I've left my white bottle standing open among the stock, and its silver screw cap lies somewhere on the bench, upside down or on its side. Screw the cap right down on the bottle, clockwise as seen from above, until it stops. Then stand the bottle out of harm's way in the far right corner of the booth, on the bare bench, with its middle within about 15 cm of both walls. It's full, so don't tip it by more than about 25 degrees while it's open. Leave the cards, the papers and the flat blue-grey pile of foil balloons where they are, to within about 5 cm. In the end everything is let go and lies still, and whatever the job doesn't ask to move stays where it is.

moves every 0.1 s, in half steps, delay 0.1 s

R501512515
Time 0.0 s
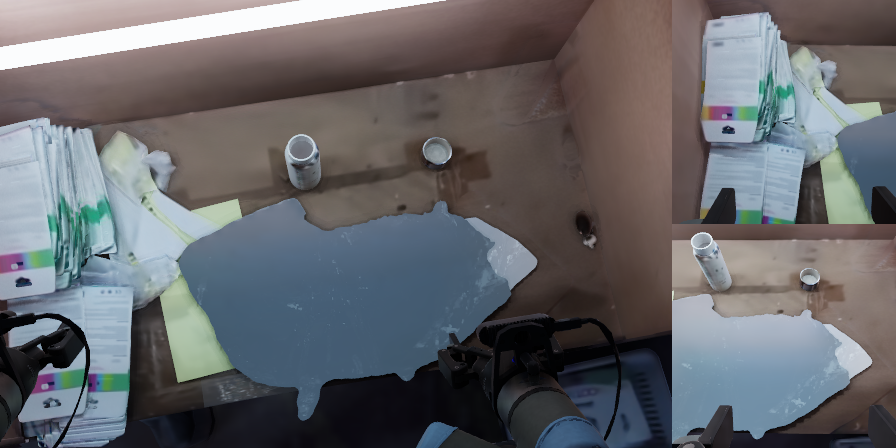C577 R553747273493586550599500514088 L401745277492586551599499517087

R502526529
R504558564
R505578587502500500500
R505596607
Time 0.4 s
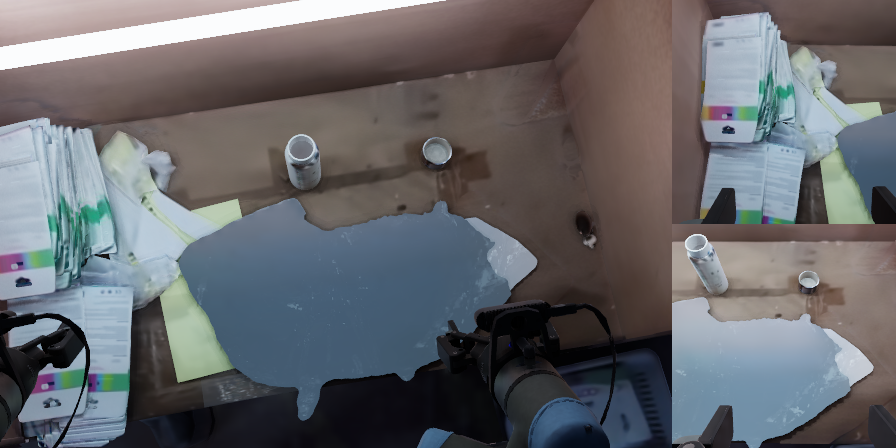C577 R554756282493586551599500514088 L401745277492586551599499517087

R507598609
R506600613502500500500
R506602613
R506602613
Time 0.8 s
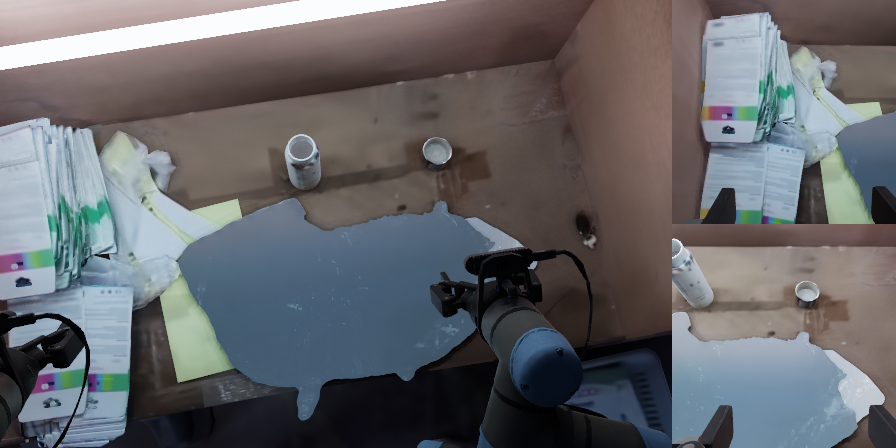C577 R555773302493585552599500514088 L401745277492586551599499517087

R506602611502500500500
R506600611
R506600611
R506602611500498502500
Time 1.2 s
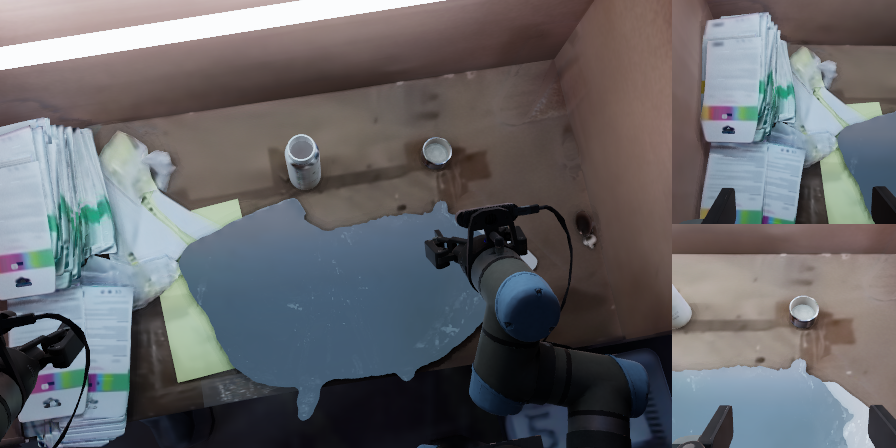C577 R556791323493584553599500514088 L401745277492586551599499517087

R506602611502498502500
R506602611
R506600613
R505600607502500500500
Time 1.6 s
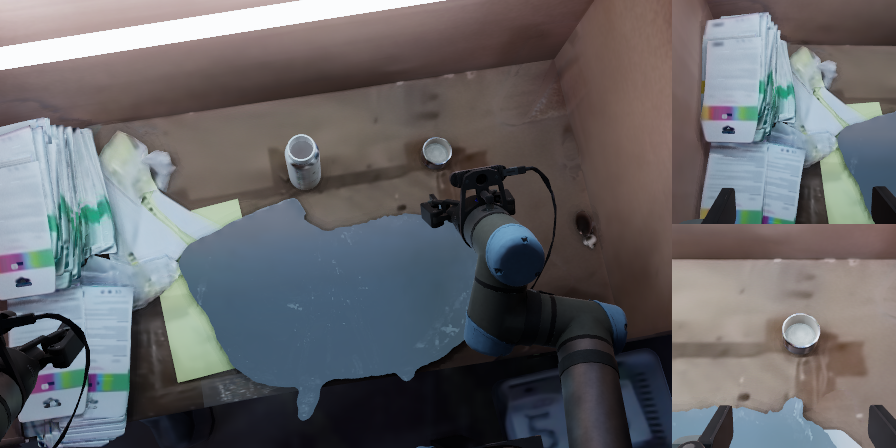C577 R558809343491584554599500515088 L401745277492586551599499517087

R504600601
R500600580
R497596565
R494574540
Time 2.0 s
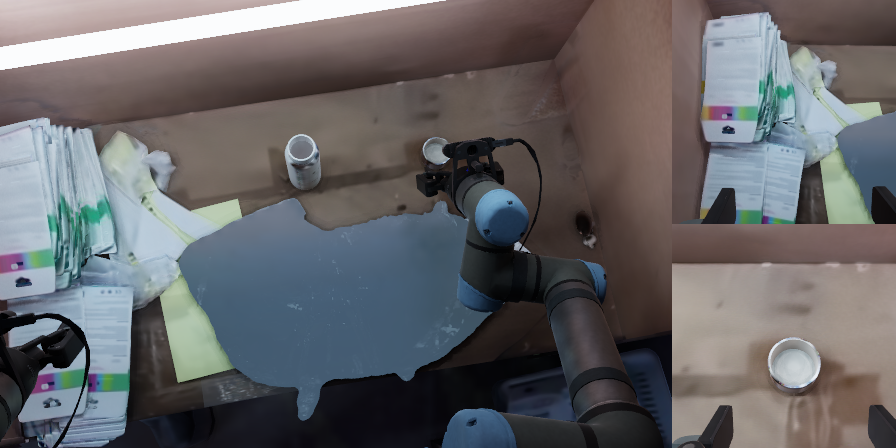C577 R558827358491583555599500515088 L401745277492586551599499517087

R496552528
R498522512
R501512506
hold
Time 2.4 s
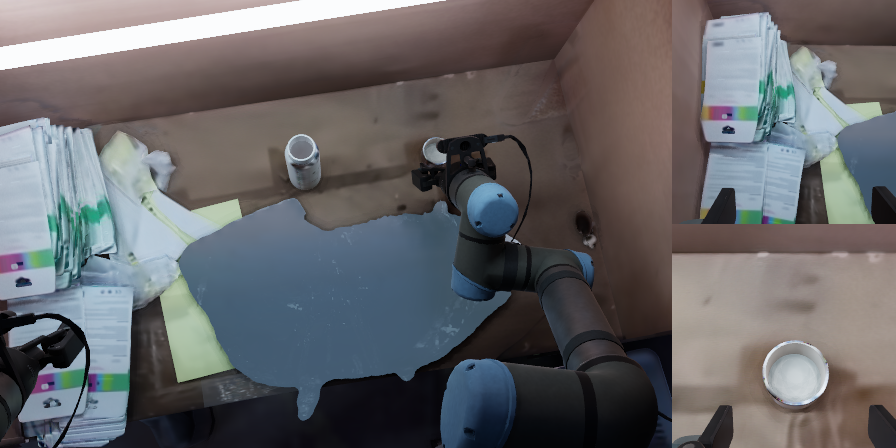C577 R557833362491583555599501515088 L401745277492586551599499517087

hold
R498510508
R497522516
R494544531
R492558541
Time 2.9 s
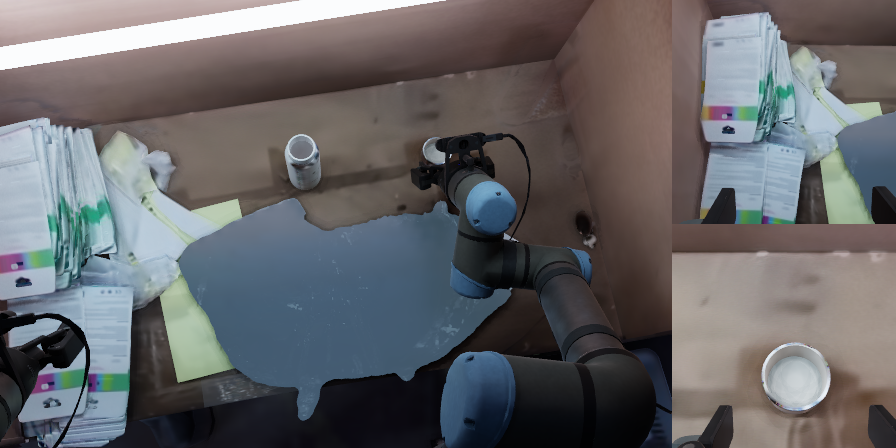C577 R557836363491583555599500515088 L401745277492586551599499517087

R491562543
R495556538
R497538524
R497524516
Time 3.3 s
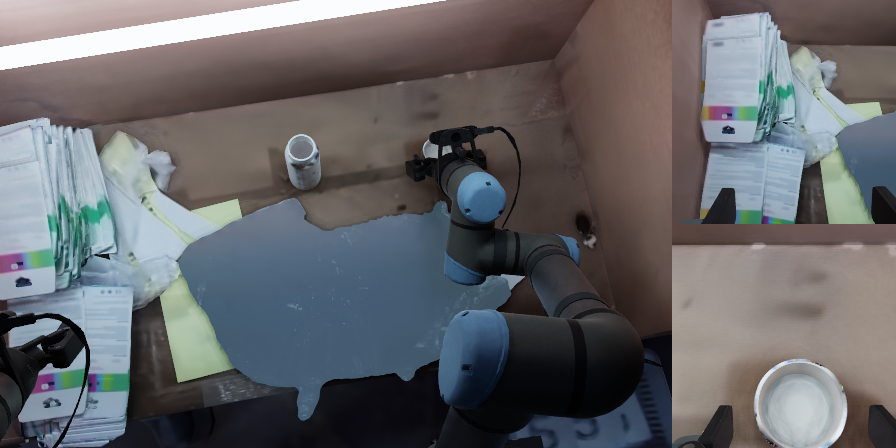C577 R556847371491583555599501515088 L401745277492586551599499517087

R497508505
R499504504
R500502500500500500460
R500500500500500500460
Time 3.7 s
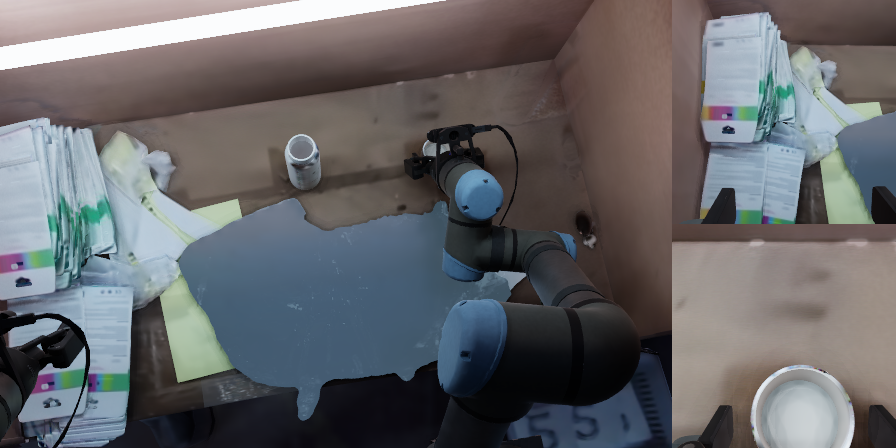C577 R556848372491583555599500515087 L401745277492586551599499517087

R500500500500500500460
R500500500500500500460
R500500500500500500460
R500500500500500500460
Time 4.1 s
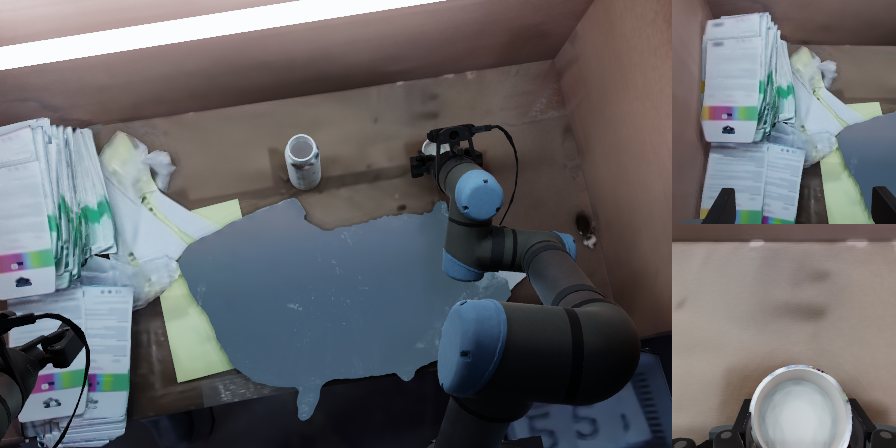C577 R556848372491583555599500515060 L401745277492586551599499517087

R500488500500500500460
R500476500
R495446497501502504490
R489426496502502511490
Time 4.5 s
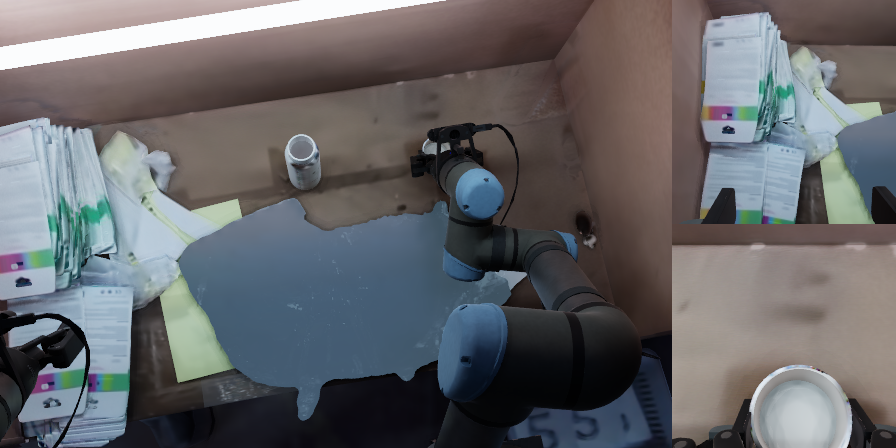C577 R555844372491583555599501515060 L401745277492586551599499517087

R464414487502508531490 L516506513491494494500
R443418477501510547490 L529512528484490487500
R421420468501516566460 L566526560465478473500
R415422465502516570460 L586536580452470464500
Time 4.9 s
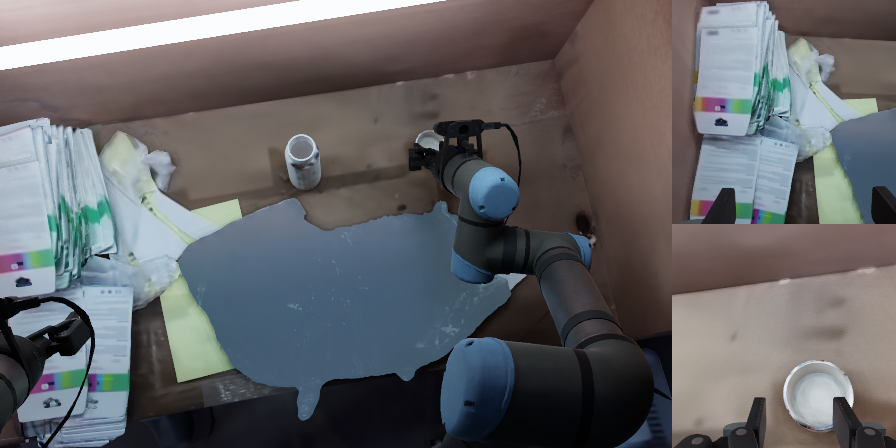C577 R546829368473578556596526510036 L406747281496590543597494523087

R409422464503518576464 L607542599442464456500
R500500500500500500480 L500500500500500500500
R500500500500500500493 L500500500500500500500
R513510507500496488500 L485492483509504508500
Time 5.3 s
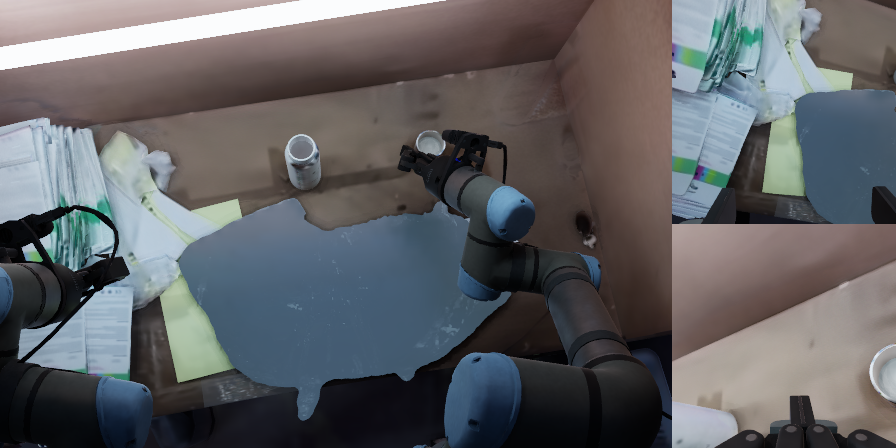C577 R541825366464573558592540507000 L411749285501595532595489530087

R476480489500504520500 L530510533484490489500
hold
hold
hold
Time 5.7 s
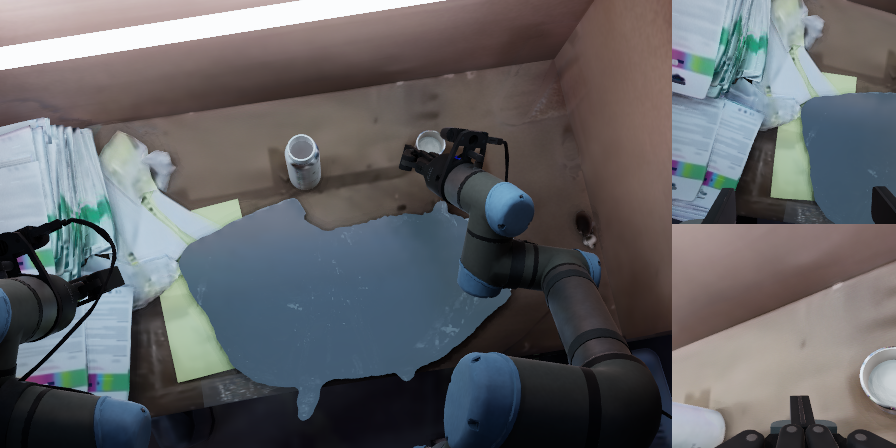C577 R538823365459570559588548505000 L415751290504597525593487535087

hold
R514508501498502487540
R526518501497504473540
R553540502494506446540
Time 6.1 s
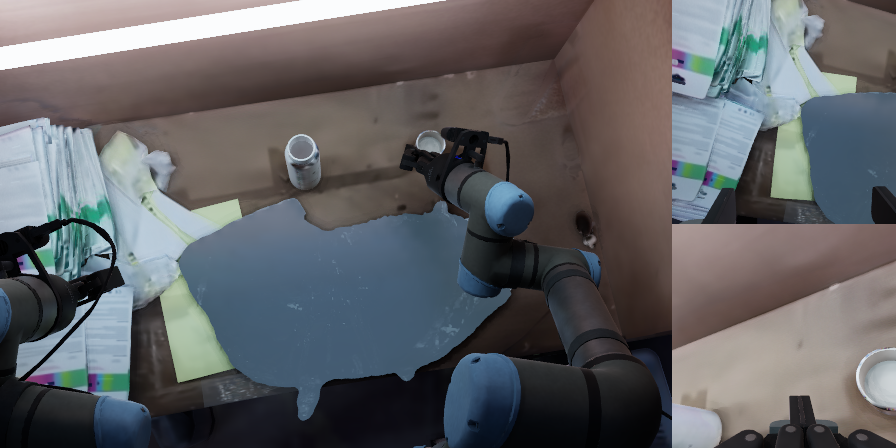C577 R541824365465573559591542503015 L415751290504597525593487535087

R568552505492508429540
R564550505493508433540
R546538503493506452540
R520520500496502477534
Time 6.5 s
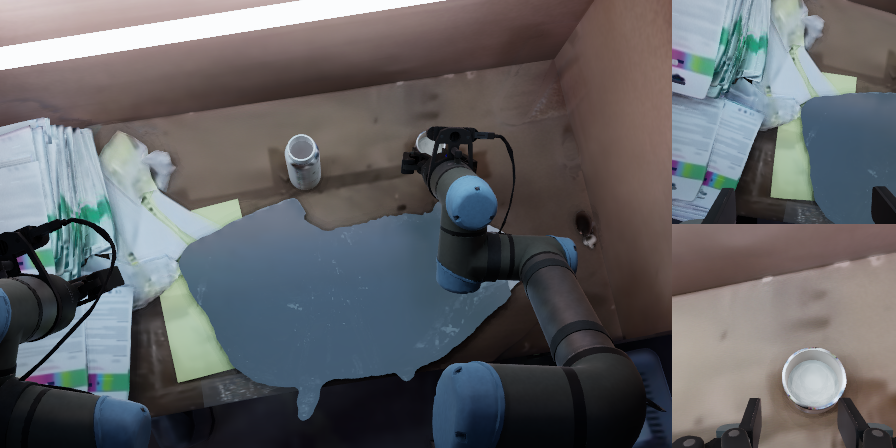C577 R551832366497583556600505498067 L415751290504597525593487535087

R508508500498500491521
R498504498500500500508
hold
hold
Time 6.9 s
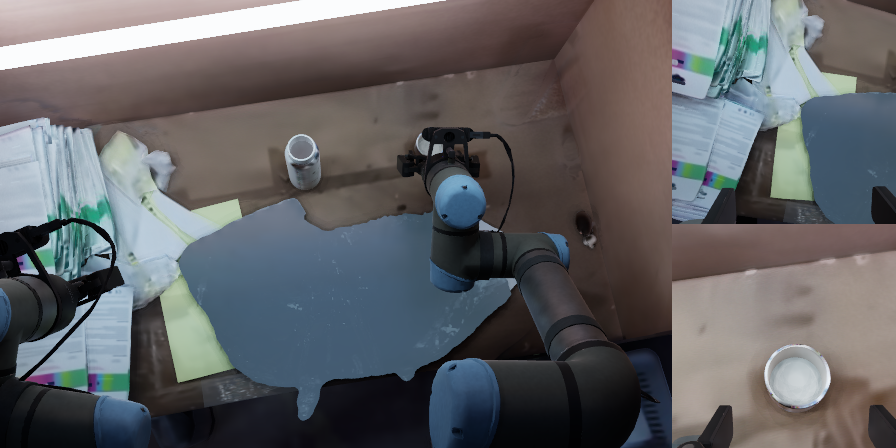C577 R552833366501583556600501498088 L415751290504597525593487535087

hold
hold
hold
hold
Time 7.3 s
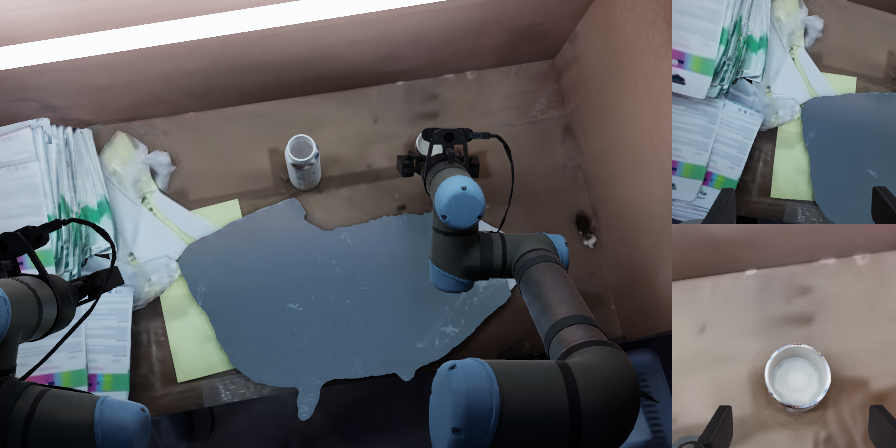C577 R552833366501583556600501498088 L415751290504597525593487535087

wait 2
R500510508
R501522515
R502544531
R502560541
R503564545
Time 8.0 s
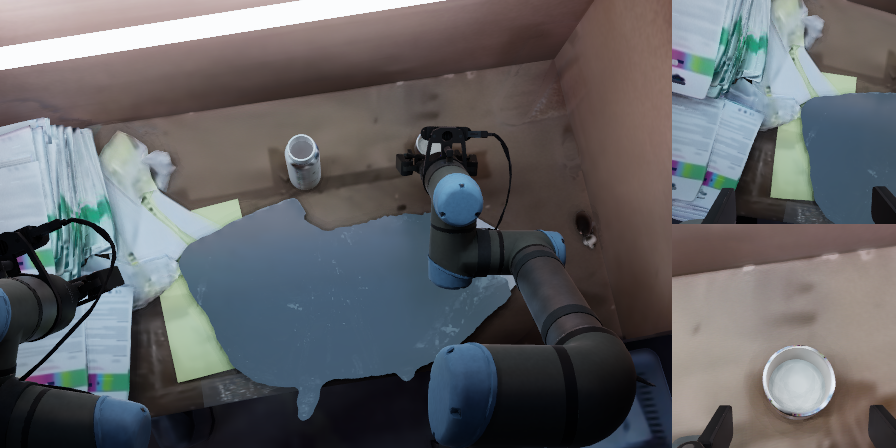C577 R552840370501583556600501498088 L415751290504597525593487535087

R502556539
R503536527
R501524516
R500508508
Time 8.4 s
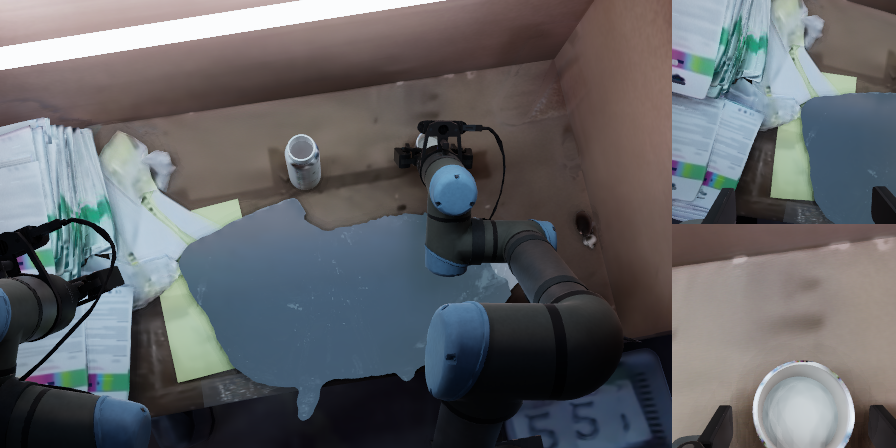C577 R553848375501583556600501498088 L415751290504597525593487535087

R501502504
R502496502500500500460
R502498500500500500460
R502496502500500500460
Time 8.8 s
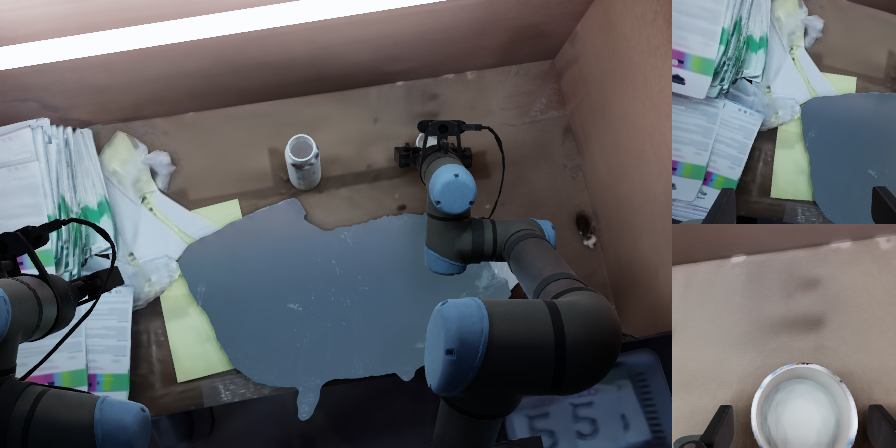C577 R553849375501583555600501498070 L415751290504597525593487535087

R502496502502500500460
R500496502500500500460
R500498500500500500460
R500500500500500500460
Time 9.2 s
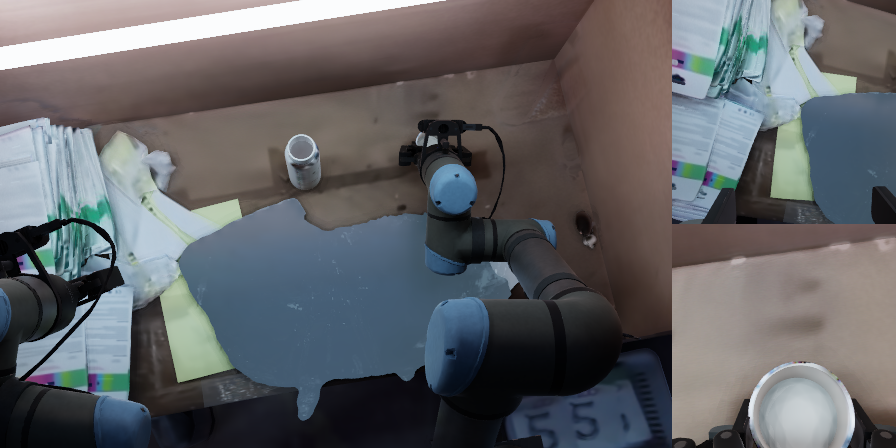C577 R553848376501583555600501497060 L415751290504597525593487535087

hold
hold
hold
hold
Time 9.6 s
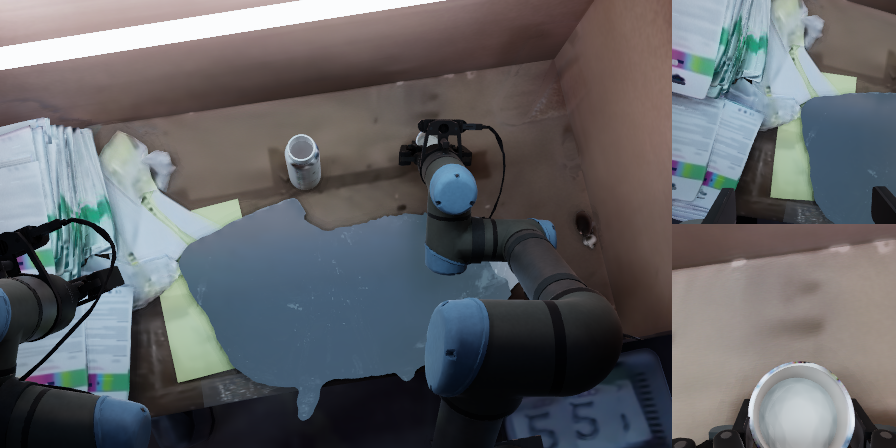C577 R553848376501583556600501498060 L415751290504597525593487535087

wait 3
R500486500
R500472500
R493440496501500506490
R483420495502502513490
R455406481504508540490 L514506513493494495500
R433408468505512558490 L528512524486490489500
